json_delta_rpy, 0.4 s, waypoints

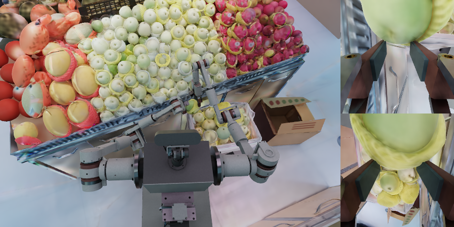R 525 -172 973, -24 -12 -96, 93 27 -26, 53. L 495 -76 954, 31 -25 -92, -93 -28 -23, 34. Camera -199 24 2222, 46 0 -89, -3 -100 -2

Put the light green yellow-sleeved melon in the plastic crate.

{"right": {"position": {"x": -12.8, "y": -12.4, "z": -17.9}, "rotation": {"roll": -1.4, "pitch": 2.1, "yaw": -1.9}, "grip": 0.66}, "left": {"position": {"x": -11.4, "y": -16.2, "z": -17.2}, "rotation": {"roll": -2.9, "pitch": 1.9, "yaw": -1.0}}}
